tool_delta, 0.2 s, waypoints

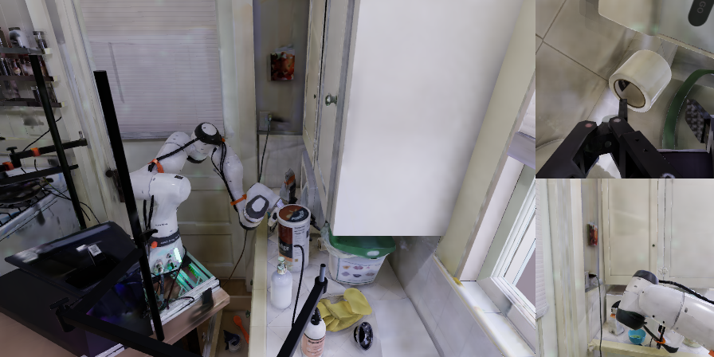R 206 821 1059, 80 49 -35, 56 -82 13, 58. Camera 892, 0 46 89, 100 0 0

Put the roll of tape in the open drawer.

R506502524495499487501
